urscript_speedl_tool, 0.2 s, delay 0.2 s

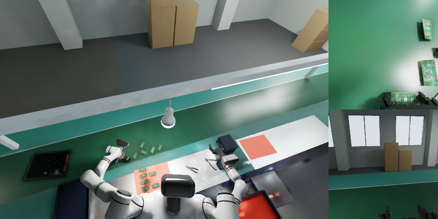R 411 1036 486, -22 28 93, 97 0 23, 64. L -282 1248 463, 8 97 22, 93 1 -37, 63. Camera 1262, 3 78 62, 100 -3 0

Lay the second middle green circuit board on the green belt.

speedl(in_tool([0.000, 0.000, 0.000, 0.00, 0.00, 0.00]), a=5) # right
rq_move(0) # right
speedl(in_tool([0.012, 0.004, -0.064, -0.01, 0.00, 0.01]), a=5) # left
rq_move(0) # left
